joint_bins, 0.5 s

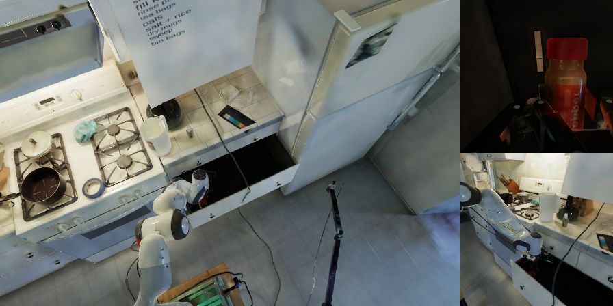R joints -17 73 -17 -80 35 147 138, 550 -347 -321, -1 5 -100, -18 -98 -5, 42. Camera -61 -250 1436, 42 -20 -89, -43 -90 0

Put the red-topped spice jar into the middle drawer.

123 160 128 166 127 124 135 6
